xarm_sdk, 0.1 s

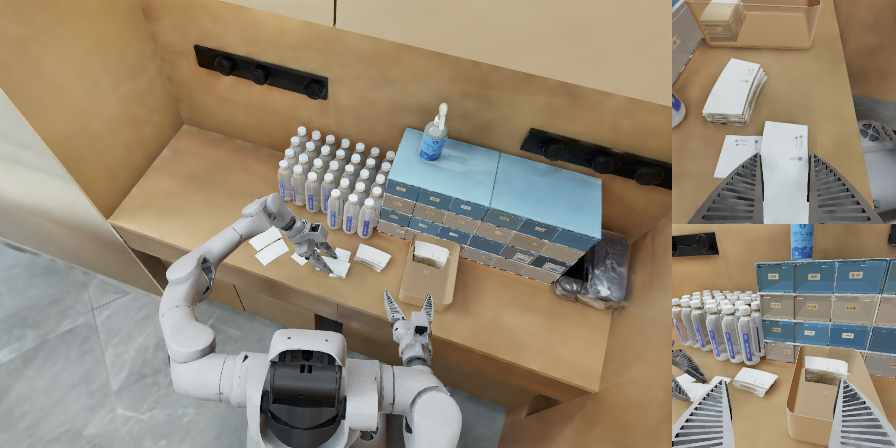R 338 -255 202, 93 1 -36, 0 -100 -3, 119. L 509 -19 42, -14 -59 -80, -98 20 2, 52. Camera -166 -39 1351, 54 1 -84, 6 -100 3
right.set_servo_cartesian([338.1, -254.5, 201.6, -175.6, -68.7, -4.3])
right.set_gripper_position(843)
left.set_servo_cartesian([509.3, -18.8, 42.0, 178.9, -37.1, -101.1])
left.set_gripper_position(368)

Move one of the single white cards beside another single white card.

left.set_servo_cartesian([508.7, -36.2, 45.4, 180.2, -37.3, -105.2])
left.set_gripper_position(345)
